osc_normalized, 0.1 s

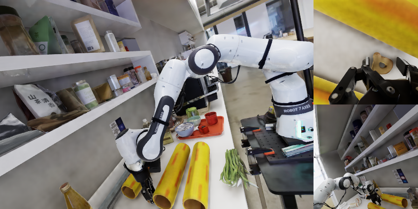R 659 279 13, -2 1 -100, -35 94 1, 61. Camera 239 763 543, 41 -89 -20, -87 -32 -37

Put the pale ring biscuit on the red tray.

[0.001, -0.003, 0.002, 0.001, 0.005, 0.000, -0.36]
